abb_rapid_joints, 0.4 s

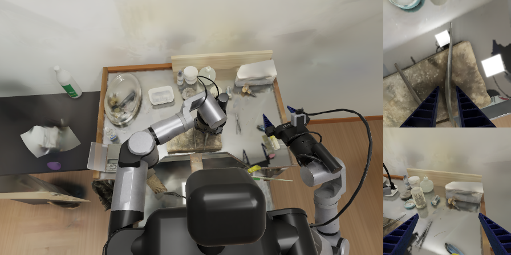R joints 4 -36 -30 -138 -59 56 -94, 439 -317 206, 94 25 -23, 26 -97 1, 103. L joints -97 19 -70 -60 82 83 48, 440 -58 42, 14 -6 -99, -38 -92 0, 29. Camera 7 42 1067, 41 -3 -91, -7 -100 0
T_ROB_R: MoveAbsJ [3.9,-36.1,-30.3,-137.7,-58.9,55.8,-94.5], vmax, fine, tool0;
T_ROB_R: g_MoveTo 103.4;
T_ROB_L: MoveAbsJ [-96.6,19.0,-70.5,-60.3,81.6,83.2,47.9], vmax, fine, tool0;
T_ROB_L: g_MoveTo 29.2;

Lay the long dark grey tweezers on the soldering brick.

T_ROB_L: MoveAbsJ [-96.6,19.0,-70.5,-60.3,81.5,83.2,47.8], vmax, fine, tool0;
T_ROB_L: g_MoveTo 0.0;
